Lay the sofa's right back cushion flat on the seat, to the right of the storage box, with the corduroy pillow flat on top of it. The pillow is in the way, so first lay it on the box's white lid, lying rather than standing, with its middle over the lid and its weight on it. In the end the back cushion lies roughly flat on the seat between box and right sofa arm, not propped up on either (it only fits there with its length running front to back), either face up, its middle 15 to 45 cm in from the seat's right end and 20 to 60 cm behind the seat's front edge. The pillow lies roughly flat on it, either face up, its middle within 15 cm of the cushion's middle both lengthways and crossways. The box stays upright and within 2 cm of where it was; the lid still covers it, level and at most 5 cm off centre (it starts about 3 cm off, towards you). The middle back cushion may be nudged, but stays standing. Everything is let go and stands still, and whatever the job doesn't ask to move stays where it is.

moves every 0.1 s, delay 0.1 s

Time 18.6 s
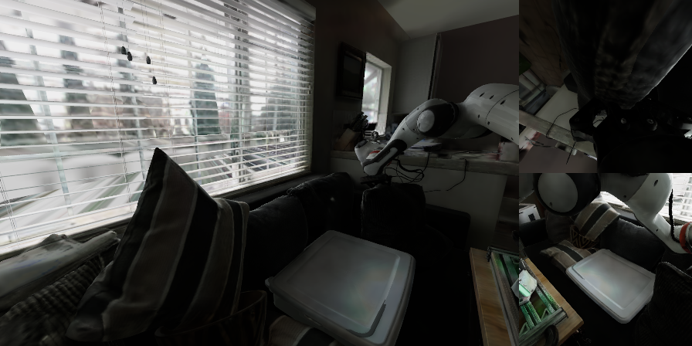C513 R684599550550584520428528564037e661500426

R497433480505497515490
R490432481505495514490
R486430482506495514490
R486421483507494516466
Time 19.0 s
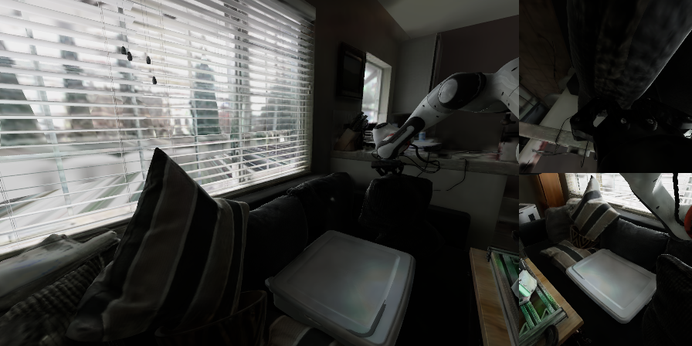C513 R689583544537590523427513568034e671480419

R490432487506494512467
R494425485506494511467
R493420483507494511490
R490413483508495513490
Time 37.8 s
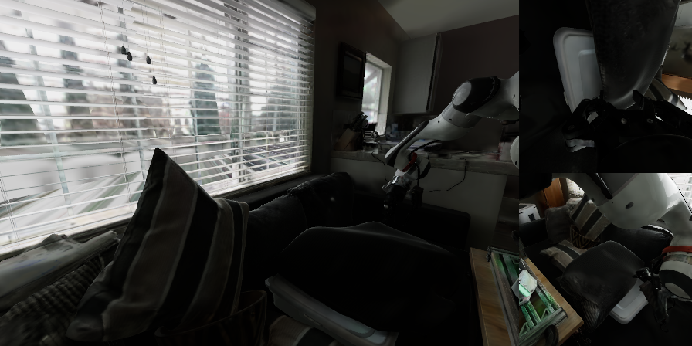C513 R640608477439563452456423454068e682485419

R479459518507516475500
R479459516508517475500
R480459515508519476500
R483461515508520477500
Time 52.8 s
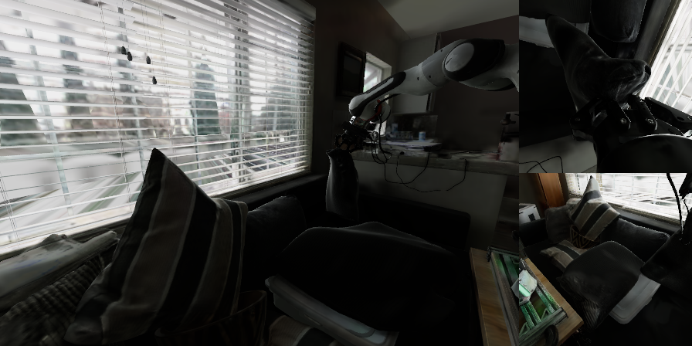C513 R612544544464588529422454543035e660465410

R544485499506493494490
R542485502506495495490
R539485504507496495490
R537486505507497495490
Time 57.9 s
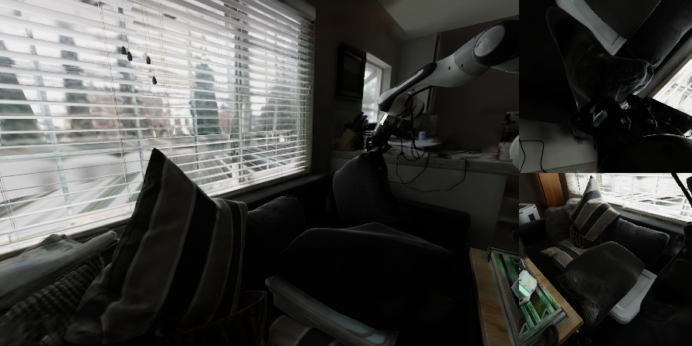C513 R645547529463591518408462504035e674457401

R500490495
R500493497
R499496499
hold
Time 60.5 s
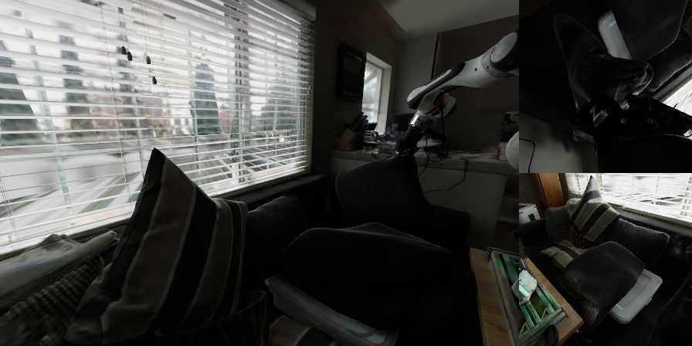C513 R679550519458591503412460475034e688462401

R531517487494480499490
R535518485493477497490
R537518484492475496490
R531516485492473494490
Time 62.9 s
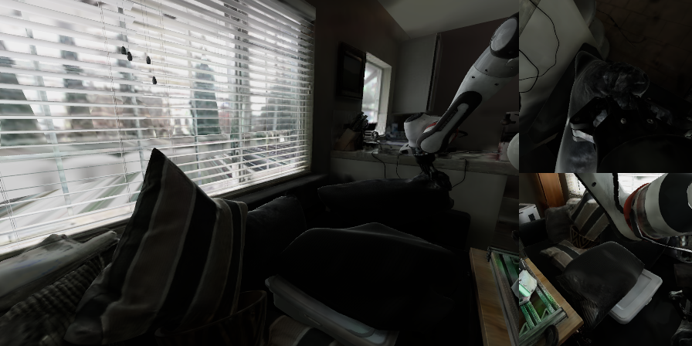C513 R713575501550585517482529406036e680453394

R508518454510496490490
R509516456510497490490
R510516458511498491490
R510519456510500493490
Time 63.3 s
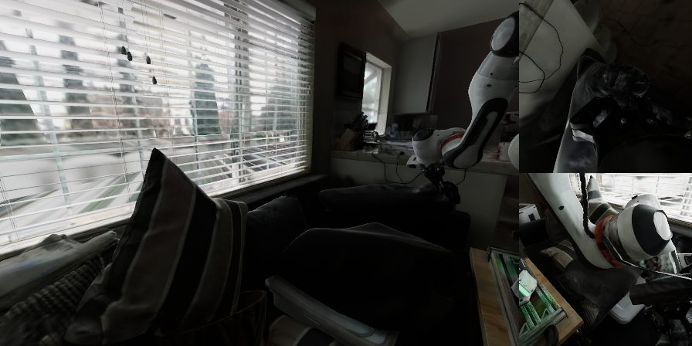C513 R714585490556577529489542410036e679451392

R510521456510502495490
R511523456510504495490
R511516466508504496490
R510518467505506496490
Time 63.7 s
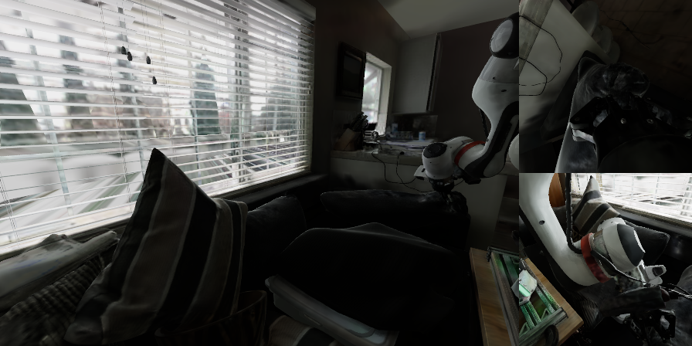C513 R715594480558573536488552415035e679452393

R510521468504508496490
R509526464503509496490
R509523468502507496490
R506527467499508498490
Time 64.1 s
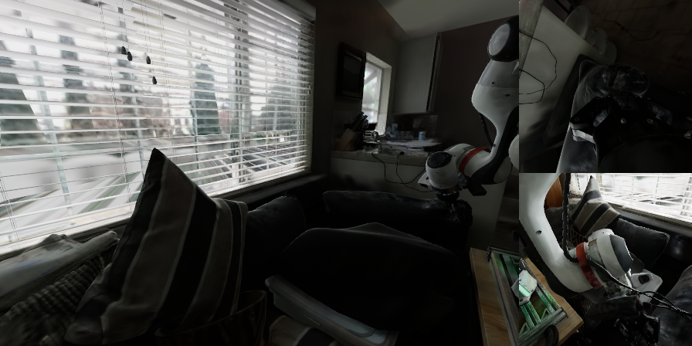C513 R715600473559572536480556420035e680453394

R502531466497509499490
R499535464496510500490
R491542462494511501490
R484546462492511502490
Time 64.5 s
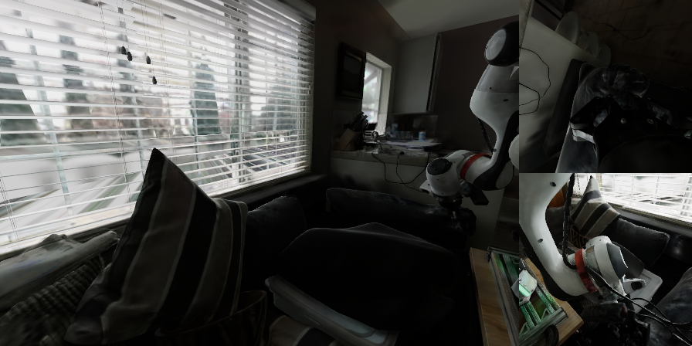C513 R715607467560573531470557423035e681456397

R484541468491508501490
R477543471490507502490
R471547473489507503490
R473544476490504503490
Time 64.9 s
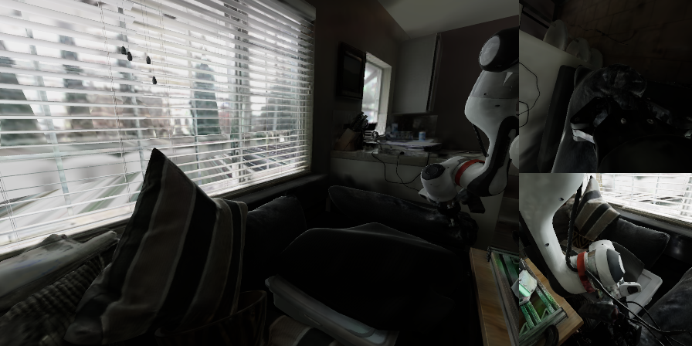C513 R711614460561576522460554426035e680459400

R468549478489503504490
R464553480489503505490
R469549483490502505490
R474551492491500504490
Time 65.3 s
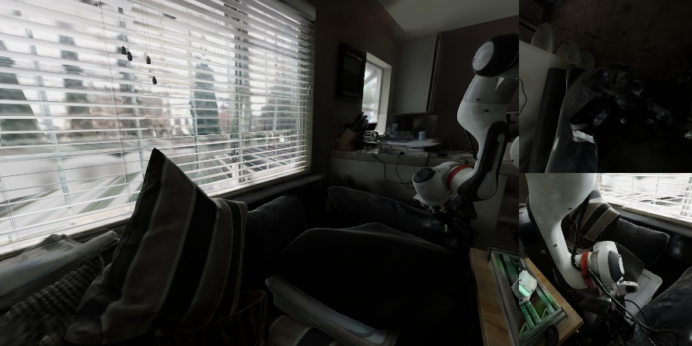C513 R704620456560579515452549427037e679462404

R480552501492499504490
R491552515495497503490
R500552526497496502490
R503544524498495501490
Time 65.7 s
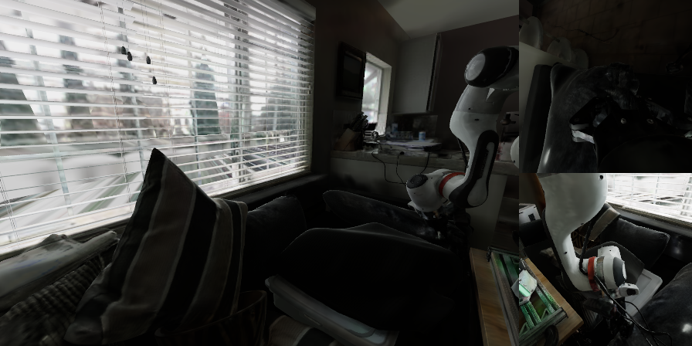C513 R699629457557581511449546427038e680468410

R507545527501493501490
R510547528503491501490
R510541521503492501490
R510545522505492502490
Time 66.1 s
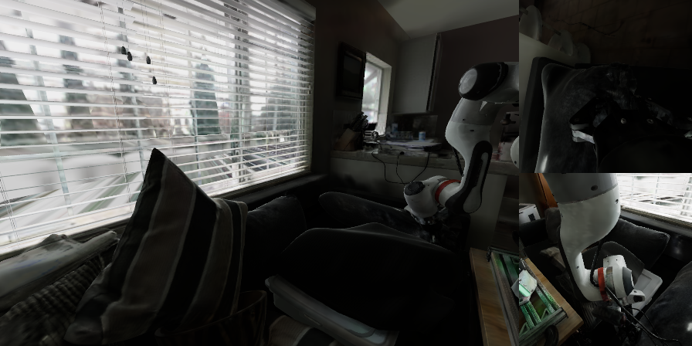C513 R701637465556581517452549427038e682477415

R509548523507490503490
R507542518506491503490
R506545516505492503490
R505545513503493503490
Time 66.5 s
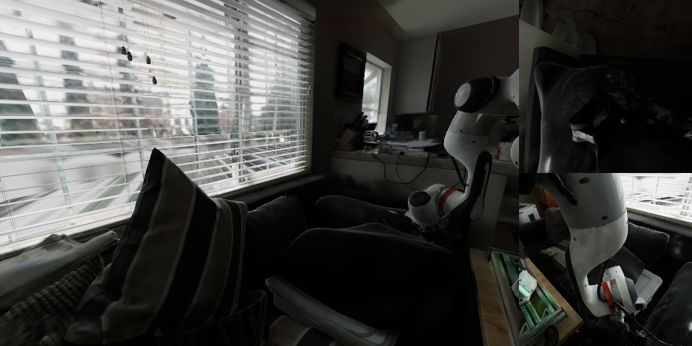C513 R703646472554579528457555428037e684486419

R504544512503493504490
R504535508501494503490
R503533505500495503490
R502530503499495503490
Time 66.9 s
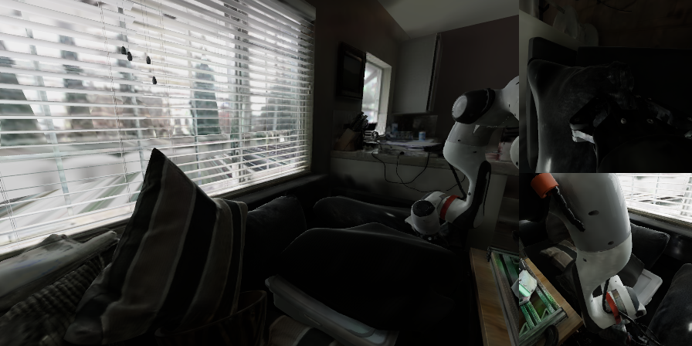C513 R704654477551578535460558429037e686494421

R502528502499495503490
R502526501499495503490
R503524500499495503490
R503522500499496502490
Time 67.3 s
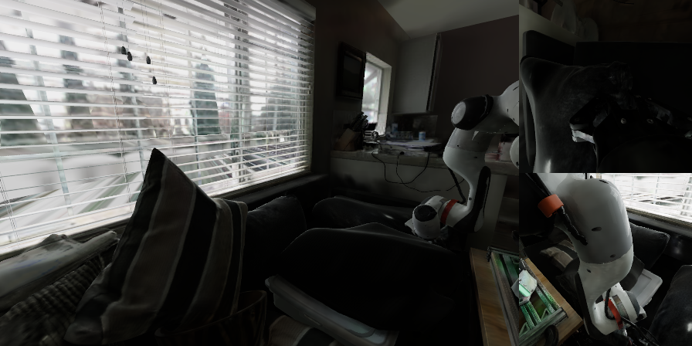C513 R704659479549579538461559429037e687499422

R503521499499496502490
R502521499499496502490
R502519499499496502490
R502516497498497502490
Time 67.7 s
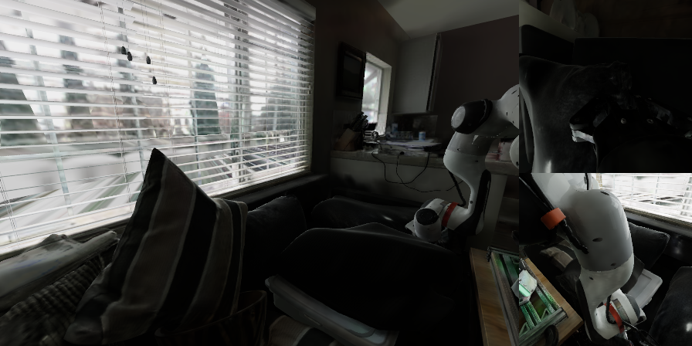C513 R705662480547578540462559429037e688502422

R502513496498498502490
R502511495498498502490
R502510494
R502509494
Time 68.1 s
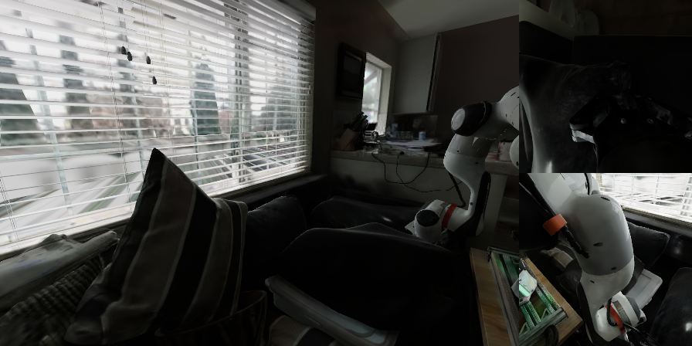C513 R704663481547579541462559429037e688503422

R502509493
R503509493
R503507493
R502505493
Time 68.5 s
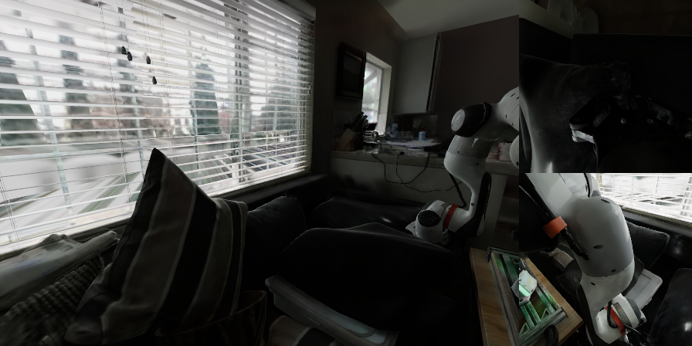C513 R705664480545579541463558428037e689504423

R501503494
R500502494
R501500495
R501500495
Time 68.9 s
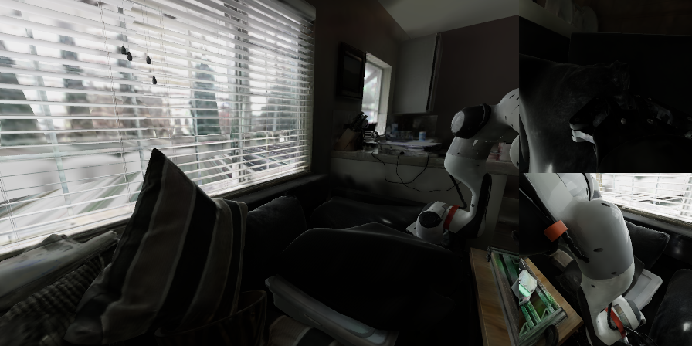C513 R705666480544580541463558427037e689505423

R501499495
R501499495
R501499496
R501499496
R501499496
R500499497
R500498498
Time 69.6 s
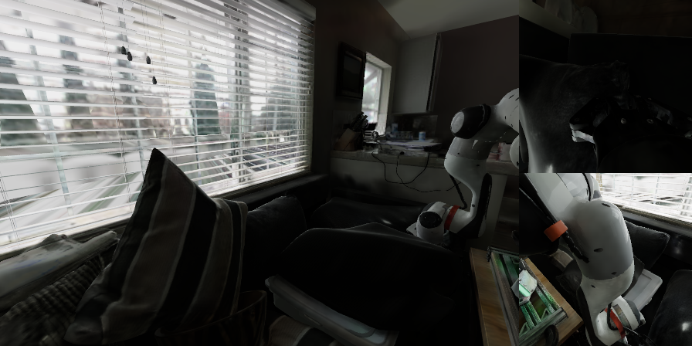C513 R705666479544580540463557427037e689505423

R500498500
R500497501
R501497501
R501497502
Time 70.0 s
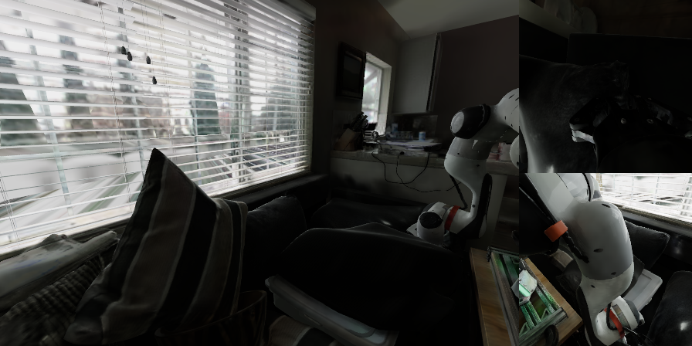C513 R705666478544580540463557427037e689505423

R501497502
R501497502501501499523
R501497502501501499523
R501496502501501499523
R501496504500499499517
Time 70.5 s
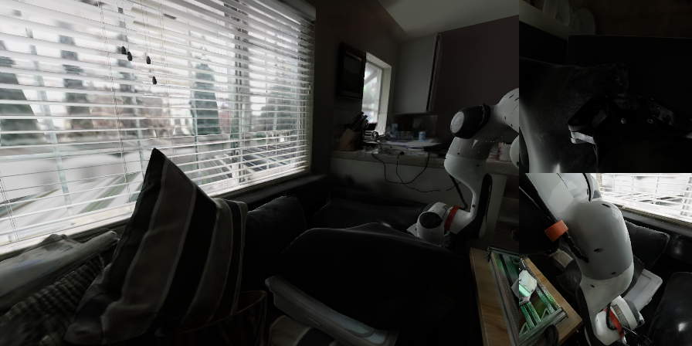C513 R705666478545580539461557428048e689505423

R499497506500498499508
R498498506500497499500
R498500505
R498501504
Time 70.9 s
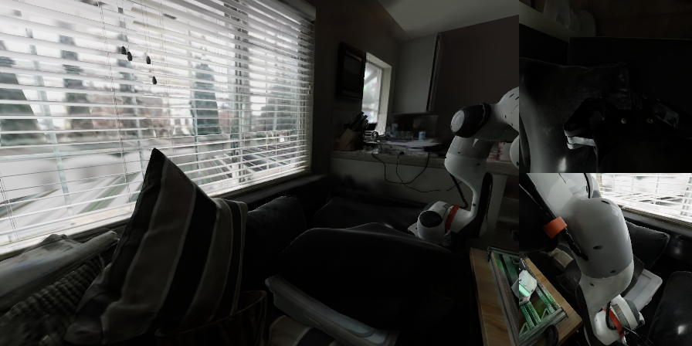C513 R706665478545580539460557428061e688504423

R498501504
R498501504
R499501503
R500501503
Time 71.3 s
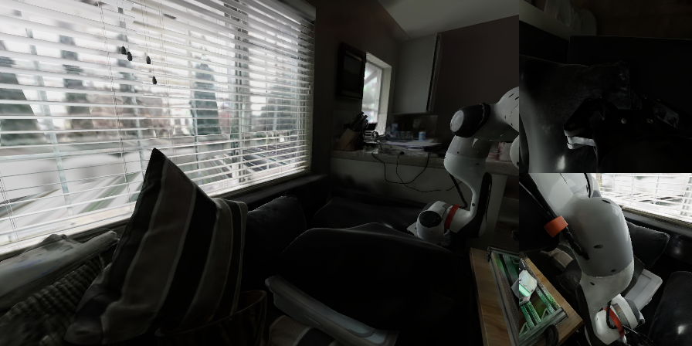C513 R705665478545580539462557427061e688504423

R503479504495505497500
R505456505490510495500
R504435508486513496500
R501421509485513497500
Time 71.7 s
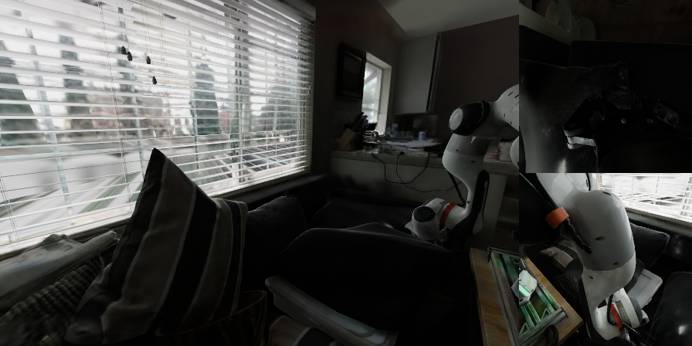C513 R706661479550581531459553426061e686500422

R498414507484510501500
R494416500482509505500
R490423493481508509500
R487428490481507511500
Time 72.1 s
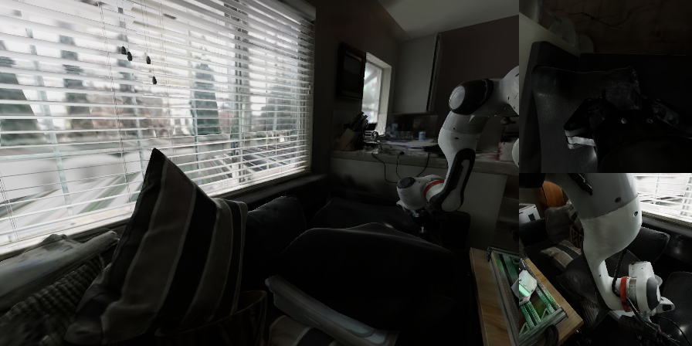C513 R705636487552584513451542424060e681484419

R484435489482506513500
R482440489483506515500
R479446491485506518500
R477451493487505521500
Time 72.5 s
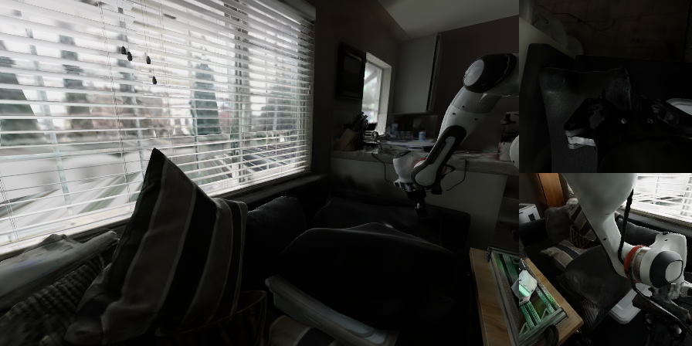C513 R700615490542591497443523421060e682471411

R474457497489505523500
R473460500491505525500
R471463502492505526506
R470463504492506527506
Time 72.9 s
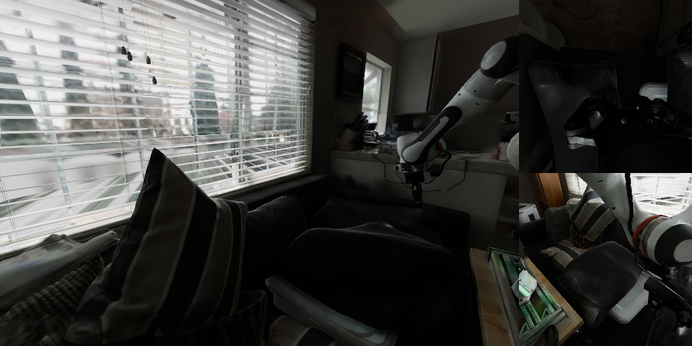C513 R691600491520597487437503423061e686465404

R470462506493506527507
R469461507493505528500
R468461509493505528500
R467462510493505529500
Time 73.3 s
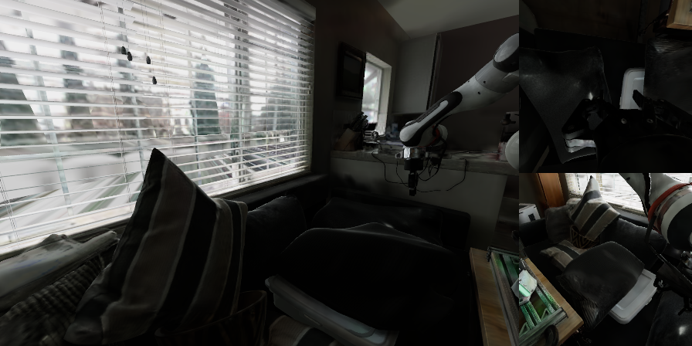C513 R683587493495598481435482426069e691463401

R466463512493506529500
R466464514493506530500
R476477511495504523500
R486490508496503516500
